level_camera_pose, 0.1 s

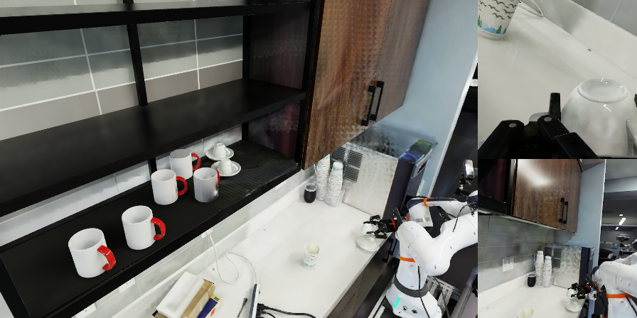R 726 1200 1383, -99 12 -1, -5 -37 93, 59. Camera 1307, 0 48 88, 100 0 0
R682800596401512499495463593059

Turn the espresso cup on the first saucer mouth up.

R682801597401512501491418557045
